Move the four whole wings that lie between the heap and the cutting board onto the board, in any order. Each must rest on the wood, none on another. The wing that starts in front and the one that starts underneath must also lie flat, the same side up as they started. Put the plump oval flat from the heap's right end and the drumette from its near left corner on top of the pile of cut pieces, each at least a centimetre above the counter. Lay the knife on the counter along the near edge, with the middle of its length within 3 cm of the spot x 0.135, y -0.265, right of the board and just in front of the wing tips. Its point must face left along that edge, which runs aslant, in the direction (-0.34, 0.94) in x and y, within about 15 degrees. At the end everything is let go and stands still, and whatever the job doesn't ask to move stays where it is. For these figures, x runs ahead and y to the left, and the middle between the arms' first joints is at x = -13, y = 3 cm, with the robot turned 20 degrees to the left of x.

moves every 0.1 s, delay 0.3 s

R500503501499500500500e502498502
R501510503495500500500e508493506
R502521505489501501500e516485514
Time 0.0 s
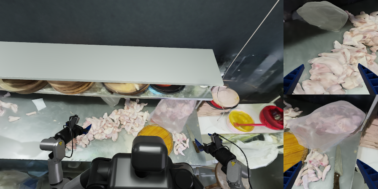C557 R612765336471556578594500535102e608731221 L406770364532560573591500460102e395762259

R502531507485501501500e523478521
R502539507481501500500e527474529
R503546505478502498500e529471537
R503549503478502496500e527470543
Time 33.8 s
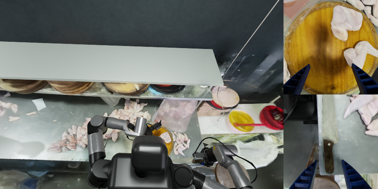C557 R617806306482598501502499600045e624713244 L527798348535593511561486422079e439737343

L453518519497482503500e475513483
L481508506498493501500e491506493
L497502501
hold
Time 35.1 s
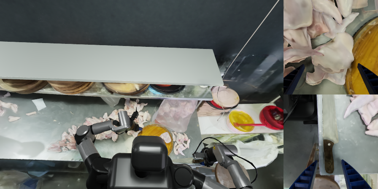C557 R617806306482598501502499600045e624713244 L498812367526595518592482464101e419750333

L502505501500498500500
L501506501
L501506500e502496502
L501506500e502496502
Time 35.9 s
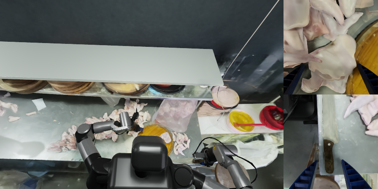C557 R617806306482598501502499600045e624713244 L499816368525595519593482467101e420747334

L502506500
L502506500500499500500
L501504500
L500503499
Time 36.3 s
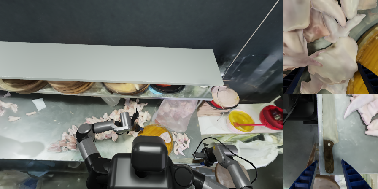C557 R617806306482598501502499600045e624713244 L499818369525595519593482468101e421748335

L500502499
hold
hold
hold
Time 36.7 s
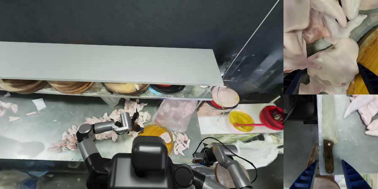C557 R617806306482598501502499600045e624713244 L500819369525595520593482469101e421749335

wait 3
L500500500500500500460
L500500500500500500460
L500500500500500500460
L500500500500500500460
L500500500500500500460
L500500500500500500460
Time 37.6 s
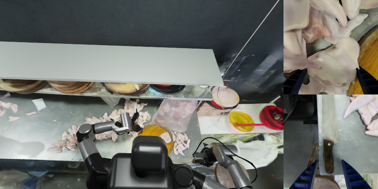C557 R617806306482598501502499600045e624713244 L499819369524595520593482469087e421749335

L500490498
L500480497
L511464493
L520455491
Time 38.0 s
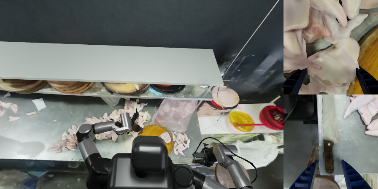C557 R617806306482598501502499600045e624713244 L499819368524595519593482469086e422749335

L517469495
L508488500
L499498501
L500498501
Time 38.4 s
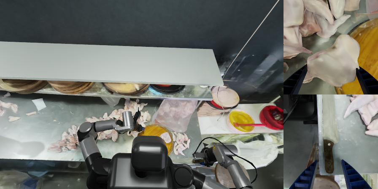C557 R617806306482598501502499600045e624713244 L503807365524595519594483469086e424746337

L500498501
hold
hold
hold
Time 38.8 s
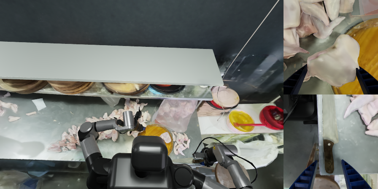C557 R617806306482598501502499600045e624713244 L504806365524595519593482469086e425746337

hold
L503501499500502500490e502499501
L512504496499509500490e508498504
L523509493498517500490e515496507
L530511491499522500490e521494509
L532513490500525500490e524492510
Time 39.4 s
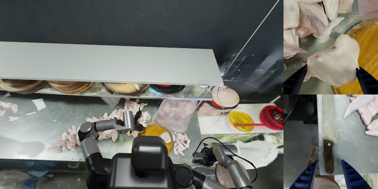C557 R617806306482598501502499600045e624713244 L505806365525595518592482466086e426746338

L531513491500525500490e525491509
L526511494501522501490e524491508
L520508497502517500490e519492506
L513506499502511500490e511495503
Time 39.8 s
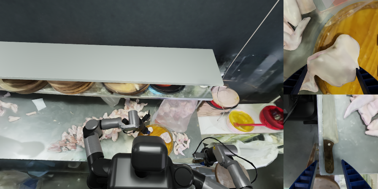C557 R617806306482598501502499600045e624713244 L518810360530595508576481438086e433744341

L504503500501504500490e505498501
hold
hold
hold
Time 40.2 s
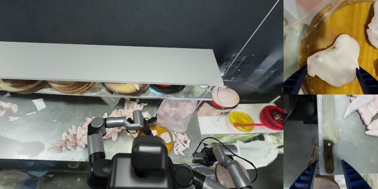C557 R617806306482598501502499600045e624713244 L524813359531595503562482423086e440742343

hold
L500500501500500500517
L500500501500500500517
L499498501500500500515
L499498500
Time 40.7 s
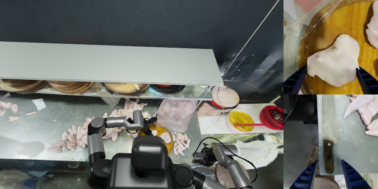C557 R617806306482598501502499600045e624713244 L525813359531595503561482423087e440742343

L498493500e499487502
L497489500e497483503
L489470501
L484454499
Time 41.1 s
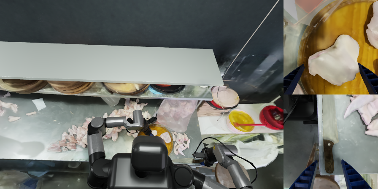C557 R617806306482598501502499600045e624713244 L525813359532595503561482423101e439740343

L491466502
L498488501
hold
hold
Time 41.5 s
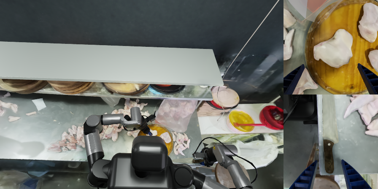C557 R617806306482598501502499600045e624713244 L521800359531595503561482423101e436732344

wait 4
L499501500500501501500e500500500
L496503500501505502500e500500500
L492505500503509503500e498500500
L486508499504513505500e497500499
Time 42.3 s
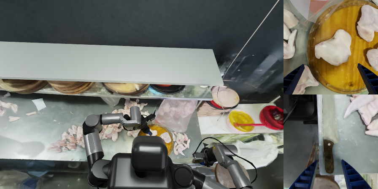C557 R617806306482598501502499600045e624713244 L520799359531595503561482423101e435731344

L482510499504517506500e495500499
L479512499504520507500e495500499
L476512499504521507500e494500498
L475512498504523508500e493500498
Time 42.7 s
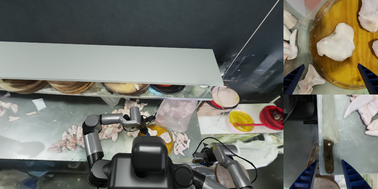C557 R617806306482598501502499600045e624713244 L516801358527596503549489413101e434731343

L474513498503523508500e494501498
L475512497502523508500e494501498
L475511498502522508500e494500498
L477510498502521507500e495500498
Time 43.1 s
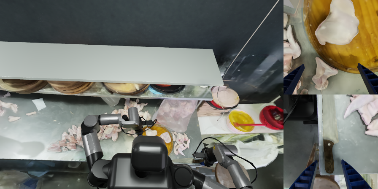C557 R617806306482598501502499600045e624713244 L507805358518598501519498402101e432731343

L479509498501519506500e494500498
L482507497500515505500e495500498
L487505498499511504500e497500499
L492504499499507502500e498500499
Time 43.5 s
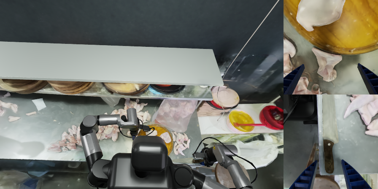C557 R617806306482598501502499600045e624713244 L498809357508600500487501401101e430731342

L496502499e499501500
L498501499
hold
hold
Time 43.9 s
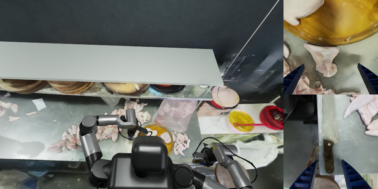C557 R617806306482598501502499600045e624713244 L494810357504600499473500404101e429731342

hold
L498505503501500501460
L497508506501501500460
L497510505499501500466
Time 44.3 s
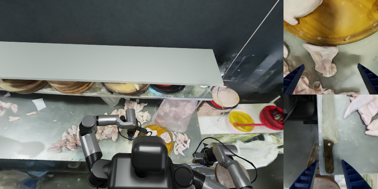C557 R617806306482598501502499600045e624713244 L493811356504600499473500404101e429731342

L496510504499501500485e503487501
L497509504500501500494e504483502
L495506507
L497505505
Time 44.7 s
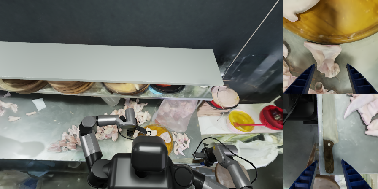C557 R617806306482598501502499600045e624713244 L493813358504600499471500404058e429731342

L498505504
L499506502e504494501
L500507501e505492502
L500505502
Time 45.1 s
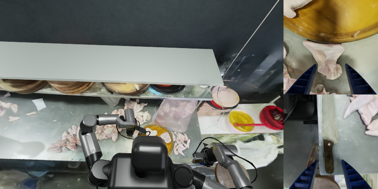C557 R617806306482598501502499600045e624713244 L491816360504600499471500404054e429728342

L500505502
L500505502
L500505501
L500506500
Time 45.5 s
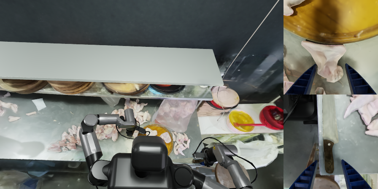C557 R617806306482598501502499600045e624713244 L491818360504600499471500404054e430727342

L500506500
L500506500e504497501
L500506501e505496501
L500505502
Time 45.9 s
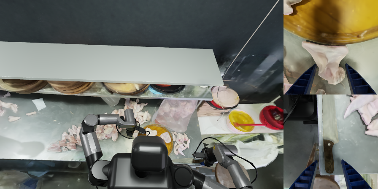C557 R617806306482598501502499600045e624713244 L491820361504600499471500404054e431727342

L500503501
hold
hold
hold
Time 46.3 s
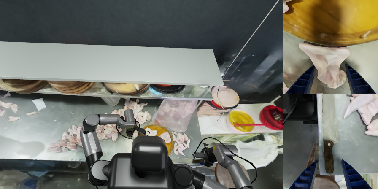C557 R617806306482598501502499600045e624713244 L491822361504600499471500404054e431727343

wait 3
L501500500500500500460
L501500500500500500460
L500500500500500500460
L499500501500500500460
L499500501500500500461
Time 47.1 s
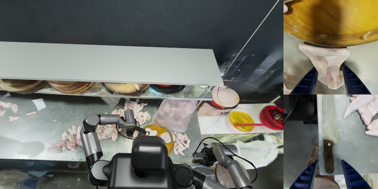C557 R617806306482598501502499600045e624713244 L491822361504600499471500404042e432727343

L499500500500500500461
L499494499
L499488498
L500477492
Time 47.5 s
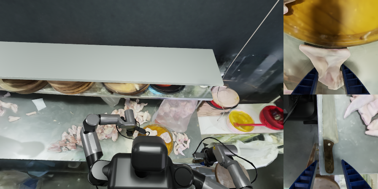C557 R617806306482598501502499600045e624713244 L491822361504600499471500404040e432727343

L500470486
L500467483
L499467482
L501480490
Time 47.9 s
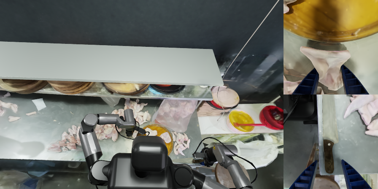C557 R617806306482598501502499600045e624713244 L490817359503600499471500404037e430723342

L501493498e502490499
Le503493500
hold
hold
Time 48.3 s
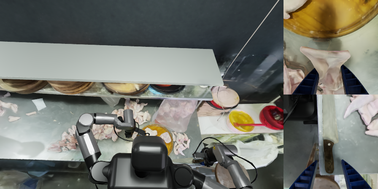C557 R617806306482598501502499600045e624713244 L490807353504600499471500404037e427717340

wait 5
L506502497e506504503
L520510489500501501490e519515509
L538519476e535531514
L552523465e544542513
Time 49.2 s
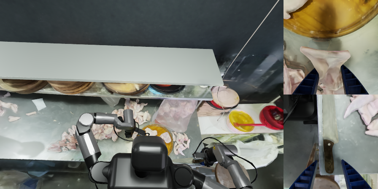C557 R617806306482598501502499600045e624713244 L490807353504600499471500404037e429717341

L557520460498501498490e546545508
L552514462498500496490e539541502
L535508474498499496490e525527499
L515503488e510512499
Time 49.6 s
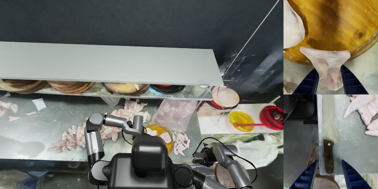C557 R617806306482598501502499600045e624713244 L506813344503600500470501405037e440727345

L502501498
hold
hold
hold
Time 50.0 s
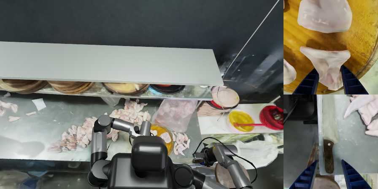C557 R617806306482598501502499600045e624713244 L518816336507600498470500405037e450737345

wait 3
L500500500500499500520
L500500500500499500520
L500499500500500500517e504483502
L500498499e505477502
L498492503
L499489500
